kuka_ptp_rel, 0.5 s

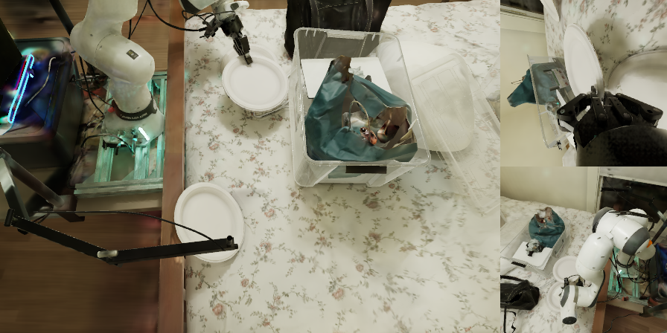R joints 51 29 3 -125 -53 110 71, 389 237 125, 39 -73 -57, -20 53 -82, 14. Camera 310 -715 1068, 4 46 -89, 100 -8 1

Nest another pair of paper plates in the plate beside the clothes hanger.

PTP_REL {A1 5.85, A2 15.14, A3 1.48, A4 24.24, A5 3.07, A6 -8.38, A7 -1.89}
GRIP(0.3)
